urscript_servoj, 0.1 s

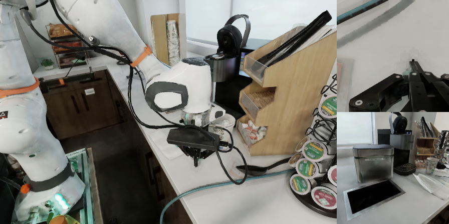R joints 3 5 -24 -142 2 148 -69, 444 -175 25, 0 -1 -100, -71 70 -1, 2. Camera 201 -553 482, 33 80 -49, 90 -43 -8
servoj([0.0561, 0.0880, -0.4210, -2.4772, 0.0422, 2.5819, -1.1978])
rq_move(250)

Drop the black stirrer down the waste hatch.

servoj([0.0445, -0.0378, -0.4375, -2.5162, -0.0303, 2.5055, -1.1758])
rq_move(255)
